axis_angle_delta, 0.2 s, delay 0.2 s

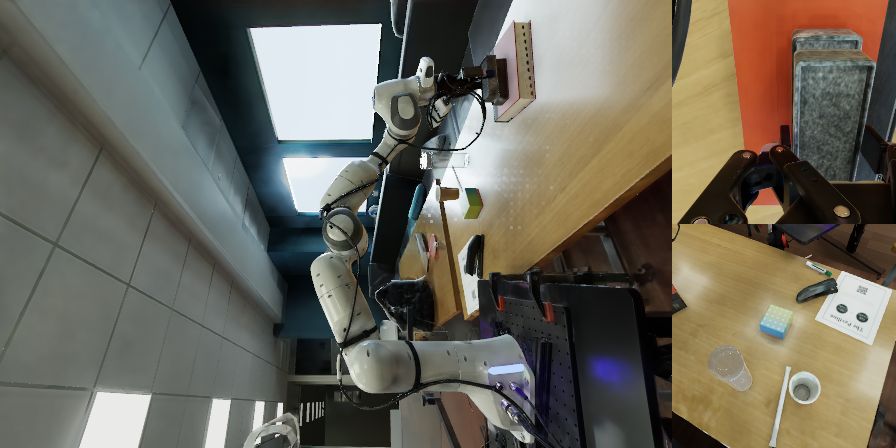R 798 81 101, 15 -1 -99, 7 100 0, 58. Camera 207 -832 514, 16 99 4, 0 4 -100

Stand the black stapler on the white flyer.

position: -0.5 0.2 3.3; rotation: -0.02 0.54 -0.84 1.1; gripper: 8.8
